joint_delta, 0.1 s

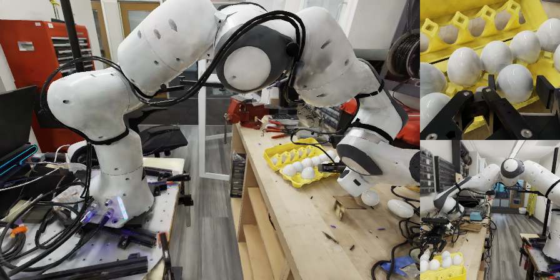R joints -21 56 24 -85 45 123 53, 690 150 46, 1 83 -56, 100 -1 1, 52. Camera 220 -484 467, 3 90 -44, 100 -3 2

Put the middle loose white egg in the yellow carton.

R496498503495507500497502
